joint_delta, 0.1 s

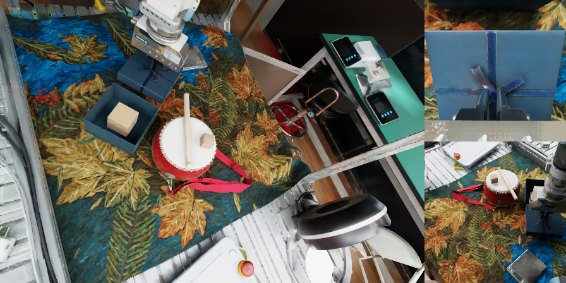R joints -29 -112 127 -104 -91 17, 328 -56 90, -1 0 -100, -71 -71 1, 9. Camera 772 -317 668, -24 50 -83, 38 84 40

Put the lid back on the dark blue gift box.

R500491465541500500491
